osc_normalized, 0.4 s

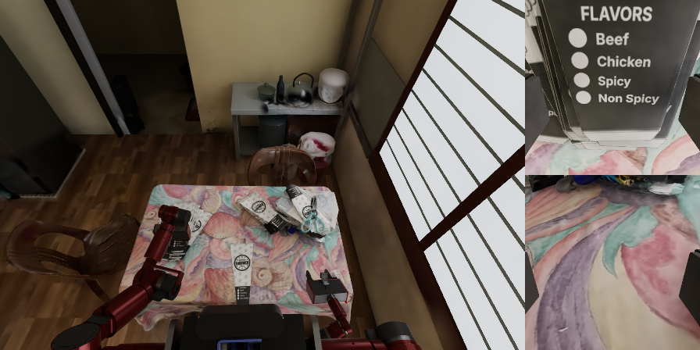R 355 -309 72, 84 15 -52, 10 -99 -12, 78. L 523 355 57, -3 2 -100, 5 -100 -2, 73. Camera -53 -28 1258, 64 -3 -76, -2 -100 2

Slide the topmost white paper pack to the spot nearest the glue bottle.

[0.113, 0.993, -0.035, 0.157, 0.338, 0.363, -0.99, 0.000, 0.000, 0.000, 0.000, 0.000, 0.000, -0.84]
